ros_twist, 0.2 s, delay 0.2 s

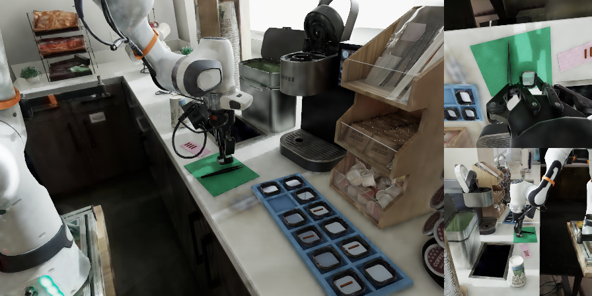R 491 129 23, -1 0 -100, 14 99 0, 41. Camera 193 -551 468, 34 80 -49, 89 -44 -9

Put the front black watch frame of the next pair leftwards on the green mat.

twist: {linear: {x: -0.002, y: 0.000, z: -0.002}, angular: {x: 0.00, y: 0.00, z: 0.00}}
gripper: {position: 0.001}
